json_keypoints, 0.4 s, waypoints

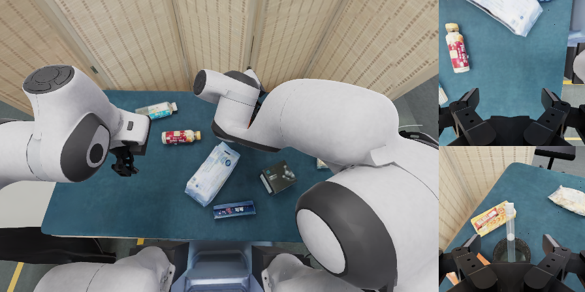R 596 -150 202, 29 -66 -69, -92 -40 0, 85. L 328 244 310, 0 -1 -100, -100 0 0, 85. Camera 135 -14 865, 39 3 -92, 5 -100 -2
{"right": {"points": [561.6, -70.9, 285.6, 644.2, -129.2, 202.3, 548.0, -171.0, 202.3]}, "left": {"points": [328.8, 245.3, 429.8, 276.0, 244.4, 310.0, 380.9, 244.3, 309.7]}}

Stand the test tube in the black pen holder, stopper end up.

{"done": true}
